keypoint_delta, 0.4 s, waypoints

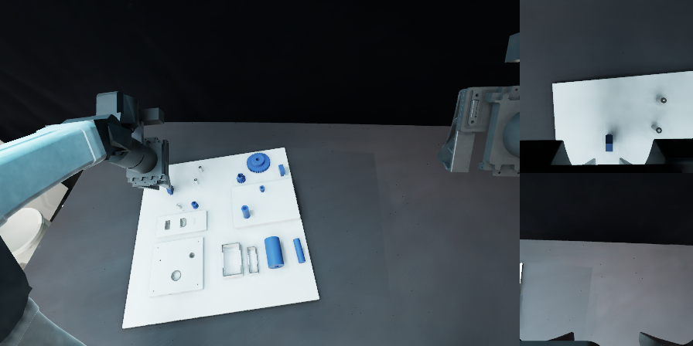R 280 328 232, 6 67 74, 100 0 -8, 73. L -278 505 321, -2 92 40, 100 1 4, 26. Camera 561, -8 82 56, 100 9 0

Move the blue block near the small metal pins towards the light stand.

R500500500 L502524512498500498507500500
